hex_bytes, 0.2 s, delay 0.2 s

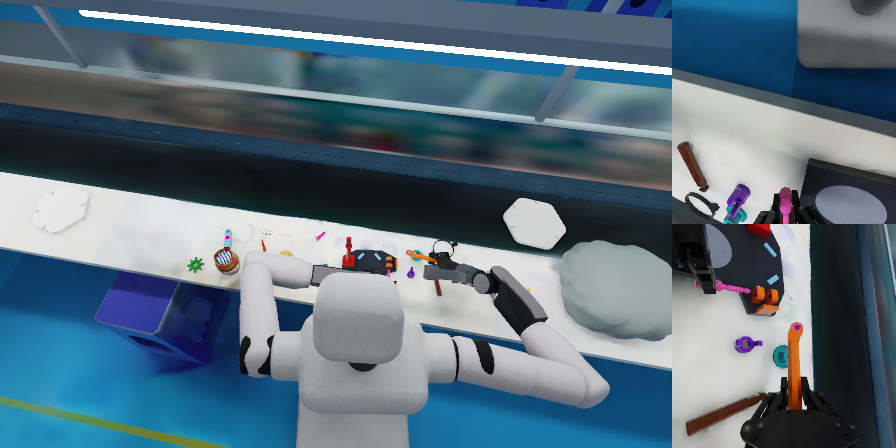R 317 1200 493, -42 69 58, 15 -58 80, 16. L 164 1265 420, 35 89 29, -93 36 4, 14. Camera 1297, -2 88 47, 100 2 0

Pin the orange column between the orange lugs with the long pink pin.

8E985B7BB7F882D59DFFF800800800800800800FFF
